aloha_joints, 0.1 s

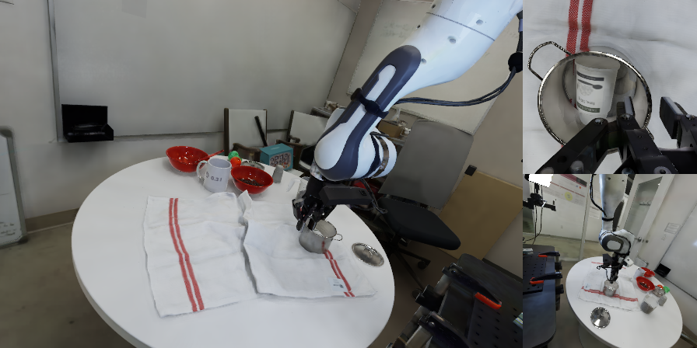R joints -3 43 -5 -124 12 168 7, 520 -87 64, -1 -1 -100, 41 91 -1, 28. Camera 256 511 473, 56 -72 -41, -69 -68 25
[-0.049, 0.757, -0.086, -2.168, 0.209, 2.926, 0.118, 0.33]

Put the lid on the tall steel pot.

[-0.050, 0.749, -0.086, -2.173, 0.209, 2.922, 0.118, 0.33]
